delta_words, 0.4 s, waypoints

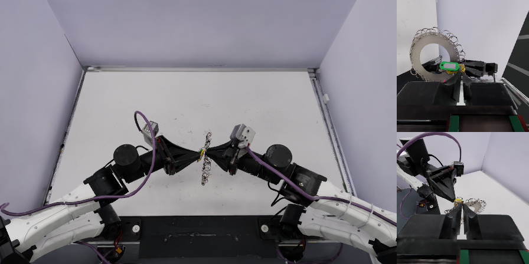R 34 646 327, -89 5 45, 45 -1 89, 2. L -10 646 319, 87 6 48, 1 -99 11, 3. Camera 946, 0 86 52, 100 0 0

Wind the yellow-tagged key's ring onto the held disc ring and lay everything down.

R left 2 near 5 ccw 2 close 2 L left 1 up 2 away 2 ccw 1 close 3
